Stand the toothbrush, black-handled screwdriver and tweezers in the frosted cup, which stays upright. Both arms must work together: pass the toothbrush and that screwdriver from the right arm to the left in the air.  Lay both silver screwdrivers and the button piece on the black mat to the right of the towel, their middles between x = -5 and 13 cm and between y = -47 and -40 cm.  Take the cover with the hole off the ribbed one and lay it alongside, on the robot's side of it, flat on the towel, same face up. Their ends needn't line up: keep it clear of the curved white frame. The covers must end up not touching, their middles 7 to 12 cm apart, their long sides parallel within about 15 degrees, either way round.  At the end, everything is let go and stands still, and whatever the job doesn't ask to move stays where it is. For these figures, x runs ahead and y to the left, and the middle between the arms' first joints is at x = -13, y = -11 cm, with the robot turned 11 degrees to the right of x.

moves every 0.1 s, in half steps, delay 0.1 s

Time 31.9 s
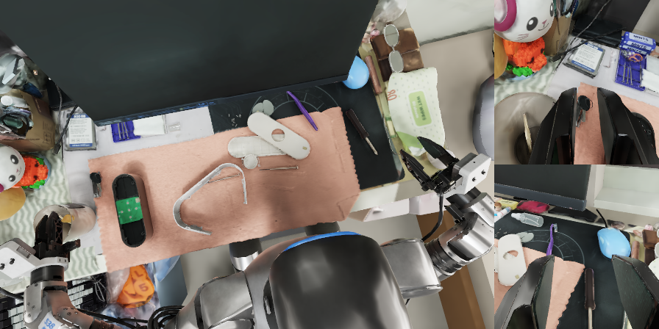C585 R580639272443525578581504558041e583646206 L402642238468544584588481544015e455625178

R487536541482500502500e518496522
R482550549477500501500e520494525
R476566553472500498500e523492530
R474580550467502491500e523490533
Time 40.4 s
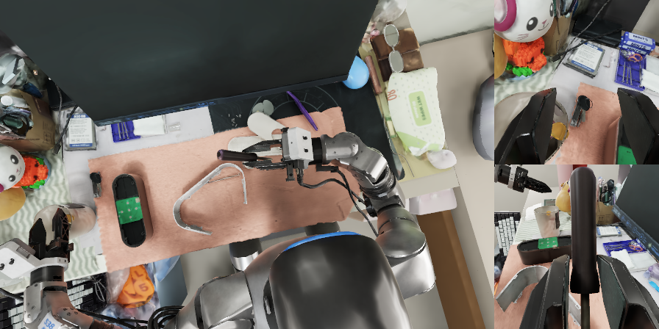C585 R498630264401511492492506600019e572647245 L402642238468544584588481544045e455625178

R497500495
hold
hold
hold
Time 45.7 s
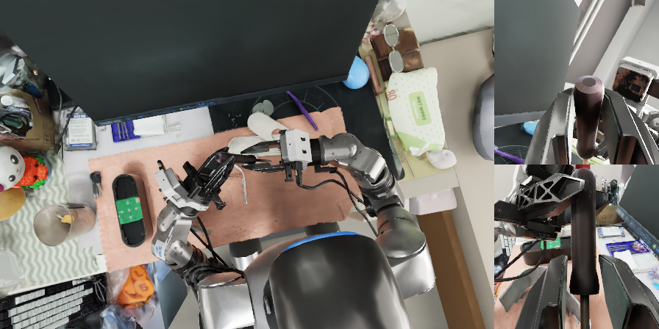C585 R498630263401510491491506599028e572647245 L494620266562463569550451429018e479658200

R501504502
R501504502
hold
R522480504
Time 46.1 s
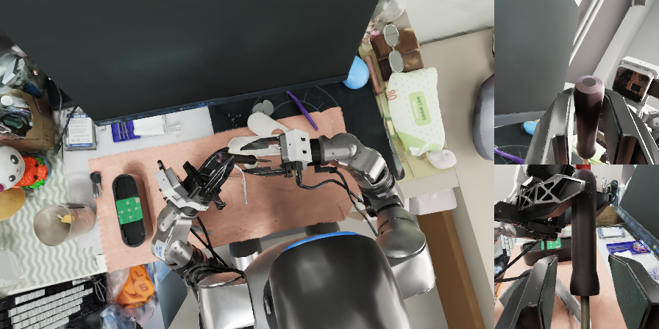C585 R498630263401510491491506599036e572647245 L494620266562463569550451429018e479658200

R543460507
R536462502
R517480500
R504494499
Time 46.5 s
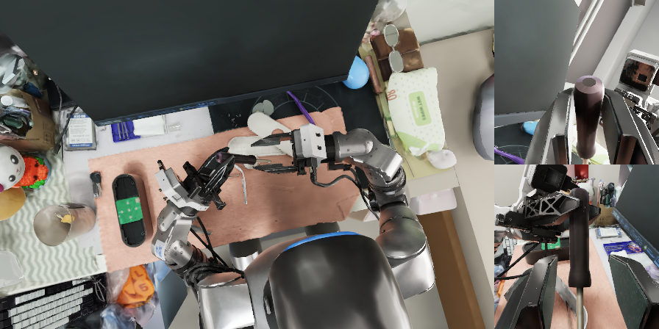C585 R503625264401511491492506599036e574645247 L494620266562463569550451429018e479658200

R502496499
hold
hold
hold
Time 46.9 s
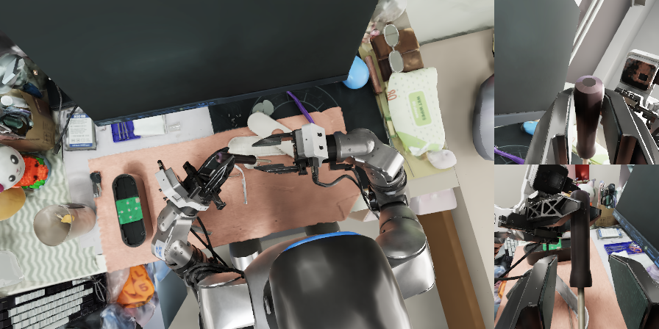C585 R503625264401511491491506599036e574645247 L494620266562463569550451429018e479658200

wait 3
L495504503499496503490e500500500
L479512512494488509490e494498499
L451526524490474517490e487496499
L419538531485458527490e483494500
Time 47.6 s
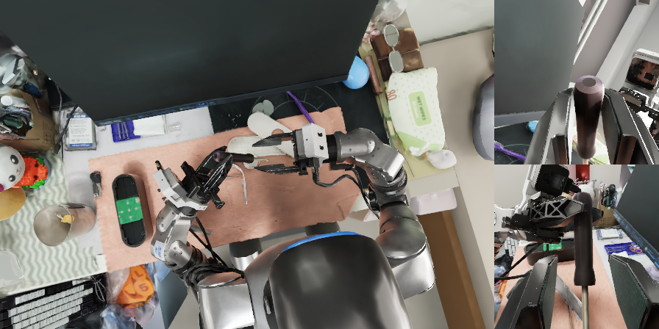C585 R503625264401510491491506599036e574645247 L491621268559467573556451433018e478657200

L387546534479444534490e478492500
L357546528477434540490e473490499
L326542515475424541490e470488499
L301534494475416541490e468486500
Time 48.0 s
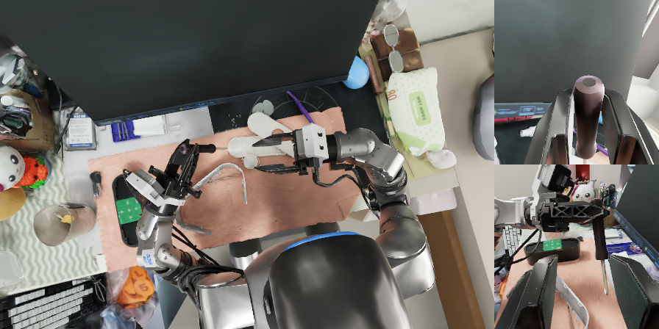C585 R503625264401510491491506599036e574645247 L468629272533488594585461465018e474656200

L285520466476410539490e469484497
L279504436476406536490e467482498
L284490408478404532490e467482498
L296478383480404528490e470482499
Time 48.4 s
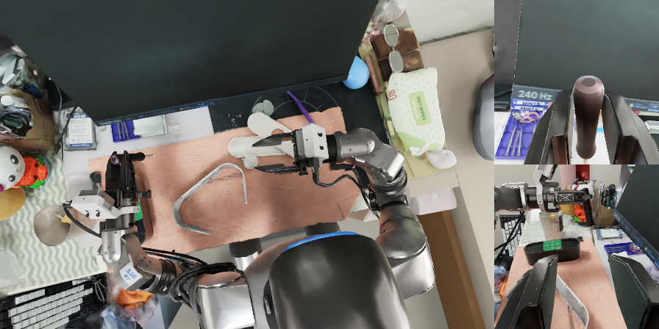C585 R503625264401510491491506599036e574645247 L431631264481504598596481519018e468653199

L319470365484408523490e472482498
L348466357488414518490e474482498
L378468358492424513490e479484498
L407470372494436509490e482486498
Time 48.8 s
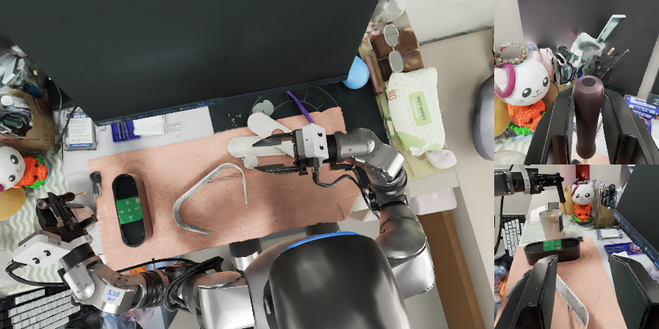C585 R503625264401510491491506599036e574645247 L404626241436506576576495565018e464650199

L436476396497450507490e486488497
L462484431498468504490e492492498
L479490463499484503490e494496499
L490492482498492501490
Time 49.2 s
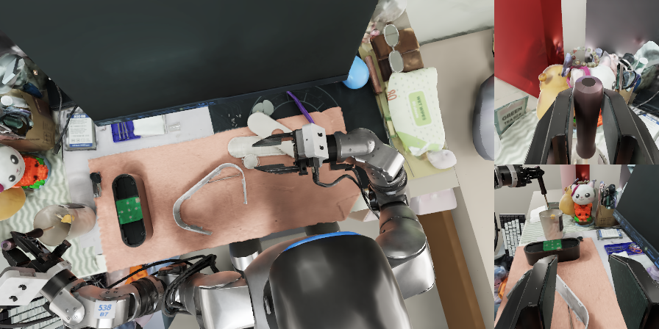C585 R503625264401510491491506599036e574645247 L396623228421505561561497579018e463649199

L494494492
L497492495
L497492495
L497494495
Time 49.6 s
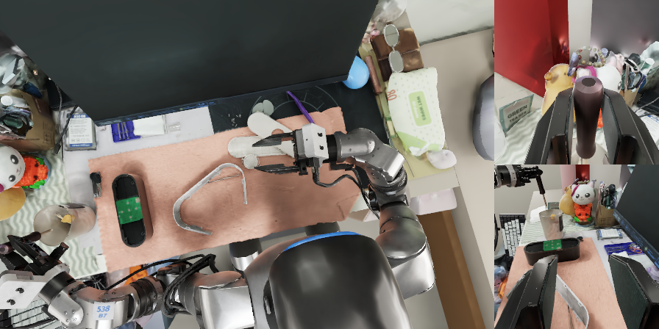C585 R503625264401510491491506599036e574645247 L395623227420505560560497580018e462649199

L498496497
hold
hold
hold
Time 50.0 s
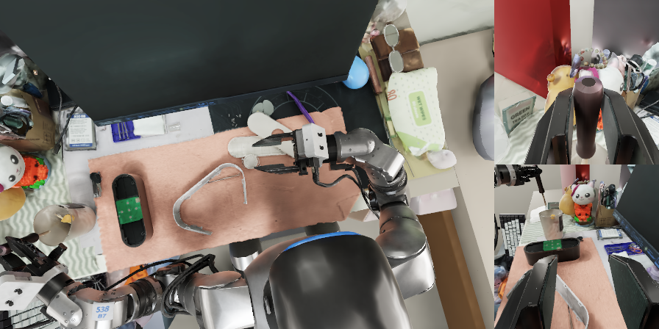C585 R503625264401510491491506599036e574645247 L395623227420505560560498580018e462648199

hold
L497504502e500500500
L490518510497502492490e497498502
L478540520494504485490e491494504
L466562528490504475490e487490506
L462582533484504470490e486488507
L463594535480502468490e482486510
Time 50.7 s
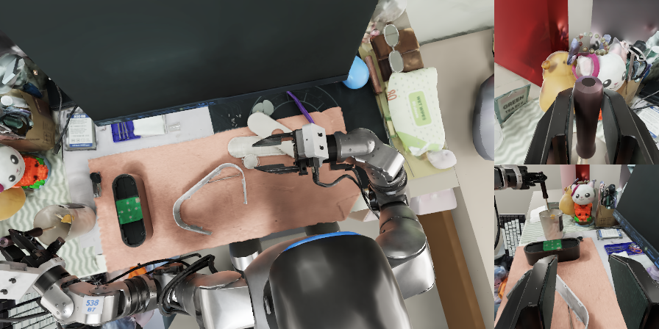C585 R503625264401510491491506599036e574645247 L391630230422516561561495579018e460647200

L467604533475502467490e484486511
L472606527473500468490e484484511
L479600515471500472490e484484509
L486590507473500475490e487488506
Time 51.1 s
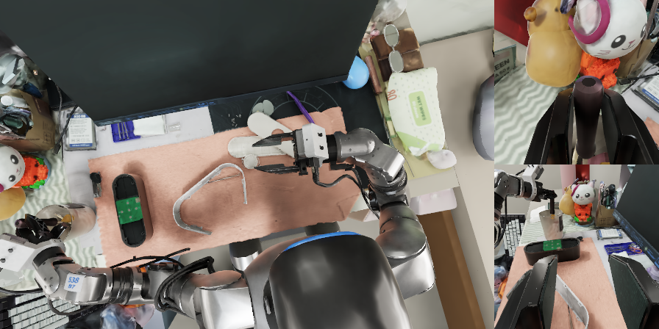C585 R503625264401510491491506599036e574645247 L386648235428540557560495580018e457644202

L491568501478498481490e490490507
L496544501486498490490e493494505
L498520501495500496490e498498501
L498502501
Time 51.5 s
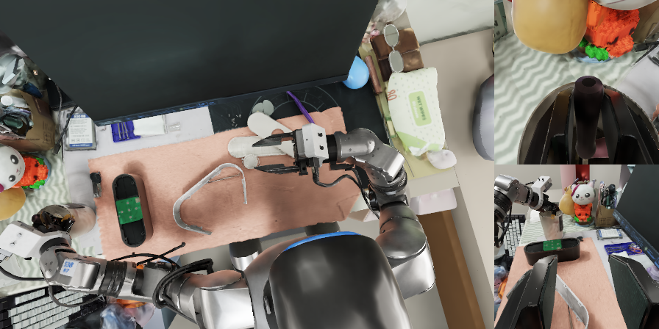C585 R503625264401510491491506599036e574645247 L384660235433554550559499581018e456643202

hold
hold
hold
L498498501500500500518
L498498501500500500518
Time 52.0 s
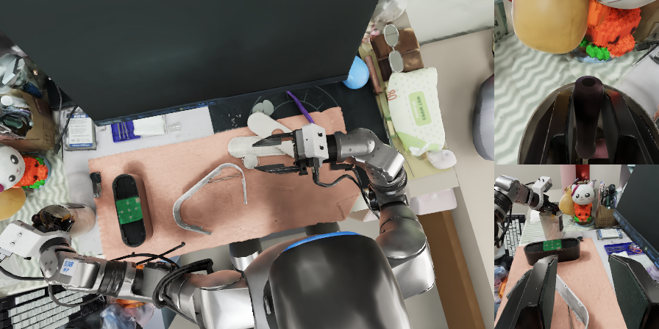C585 R503625264401510491491506599036e574645247 L384660235433554550559499581019e456643202

L500500500500500500514
L501500502
L509492496
L519484489
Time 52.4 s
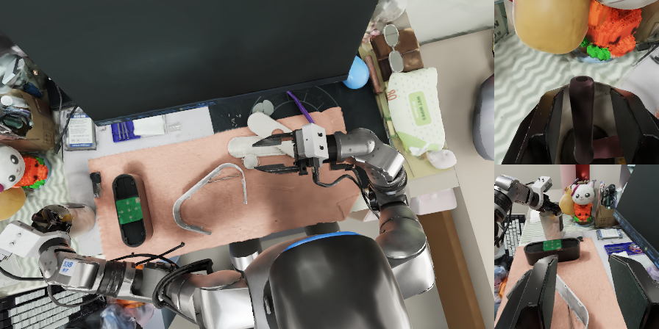C585 R503625264401510491491506599036e574645247 L384659234433554550559499581034e456642201

L534466482505506497500
L544452482508510494500
L546438493516520489500
L547426504523530487500
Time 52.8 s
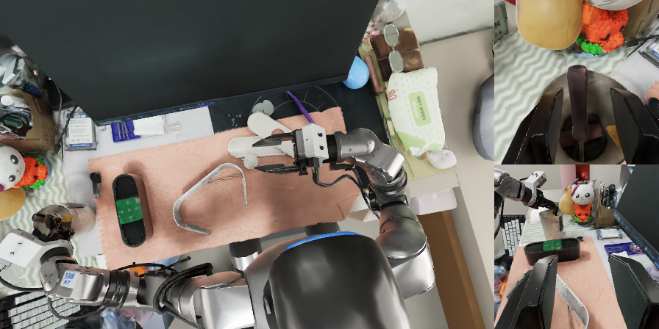C585 R503625264401510491491506599036e574645247 L391652232437554556564495577034e456641197

L538438506523528487500
L531454506518522488500
L517476503512510492500
L506492498507504495500
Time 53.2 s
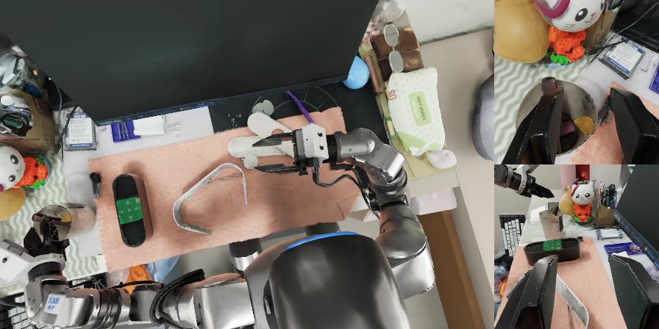C585 R503625264401510491491506599036e574645247 L396642234450551570574484565034e454637193

L502502496
L499502496
L499502496
L498502494
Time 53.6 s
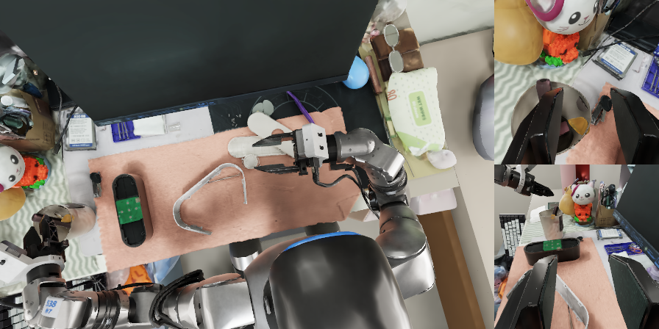C585 R503625264401510491491506599036e574645247 L397642234451551571574482564034e453637193

L499502496
hold
hold
hold
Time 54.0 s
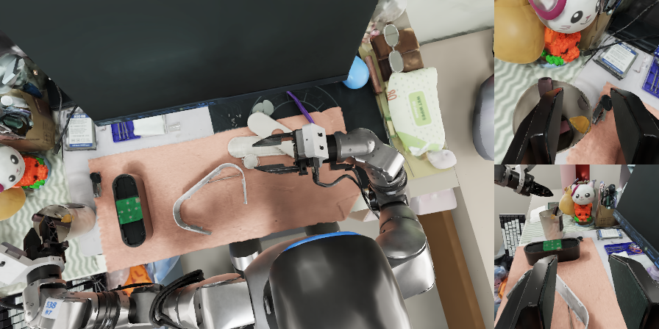C585 R503625264401510491491506599036e574645246 L397642233451551571574482565034e454637193

R501512516498510497500e501502497
R509544559489534488500e499508488
R528594612478566471500e499516477
R561648648468592454500e496520466
R604686647465604439500e497522461
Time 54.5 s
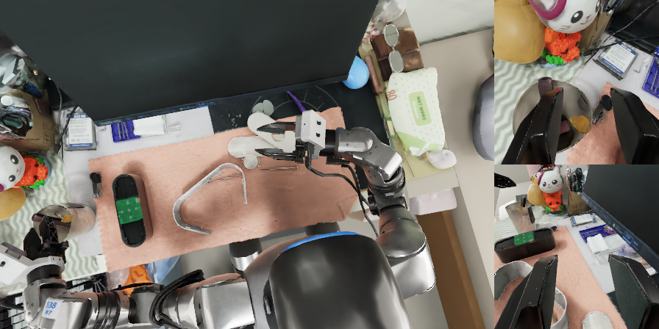C585 R508638280405525521525516595036e574647243 L397642233451551571574481565034e454637193

R643706620466606426500e497522456
R663694577469594424500e496518459
R654656537475574432500e496514466
R612602510483548451500e499508477
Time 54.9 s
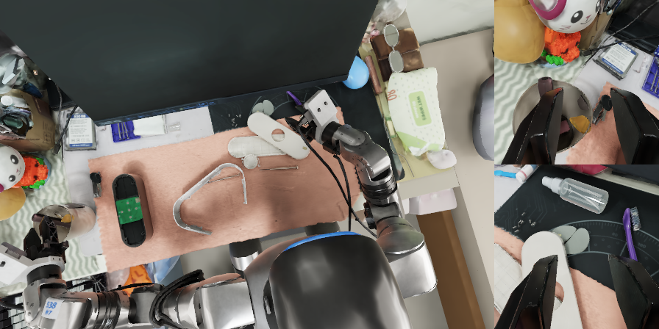C585 R533672296450565557579508560036e573650237 L397642233451551571574481565034e454637193

R556548500492524474500e499504488
R519518496498508489500
R504508495
R499506496
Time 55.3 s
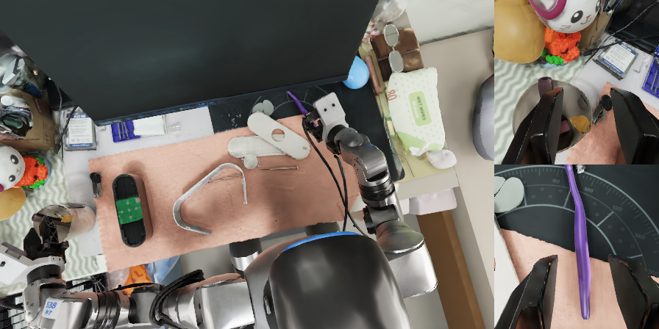C585 R540677297463572559586501552036e573651235 L397642233451551571574481565034e454637193

R498504497
R498504497
hold
hold
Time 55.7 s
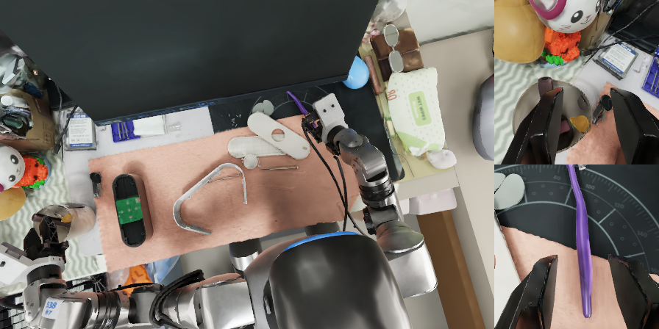C585 R540678296463572559585501552036e573651234 L397642233451551571574481565034e454637193

hold
hold
R501508502500498500500e503498501
R500528507500494500500e508498497
R501546509500492500500e512496496
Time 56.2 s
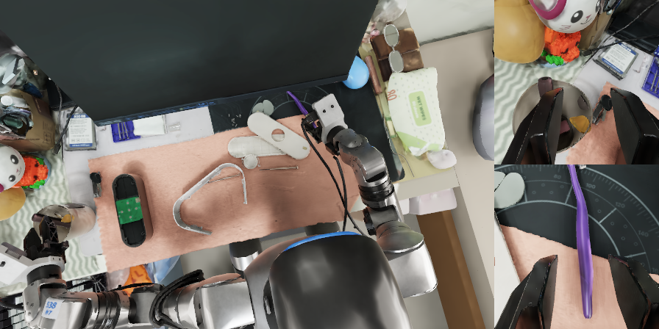C585 R540679296463572558585501553036e574651234 L397642233451551571574481565034e454637193

R503546505500492500500e511498495
R501526502e506498498
R499508503
R503504501
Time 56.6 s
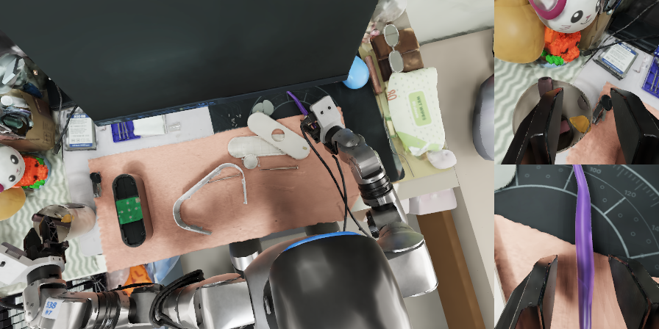C585 R540685297460571558583501556036e575651233 L397642233451551571574481565034e454637193

R503504498
R503504498
R503504498
R503504498
R503504498
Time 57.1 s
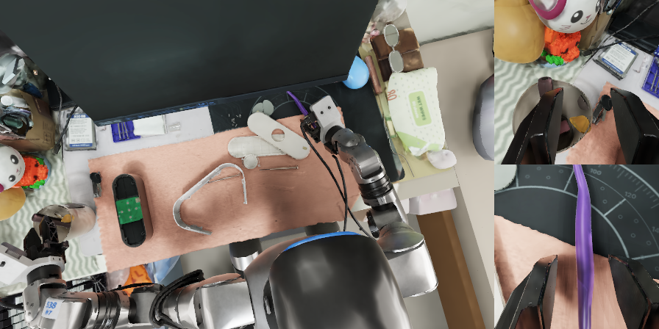C585 R540685297460571558583501556036e575651233 L397642233451551571574481565034e454637193

R503502498
hold
hold
R502500499499502498464
R502498499499500498464
